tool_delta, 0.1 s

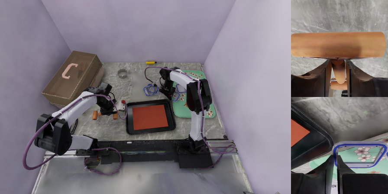R 201 810 467, 2 100 -6, 54 4 84, 8. L -216 771 331, 29 96 0, 5 -1 -100, 23. Camera 862, 2 86 50, 100 -2 0

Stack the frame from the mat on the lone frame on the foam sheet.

R469573486496501452492 L500500500500500500477
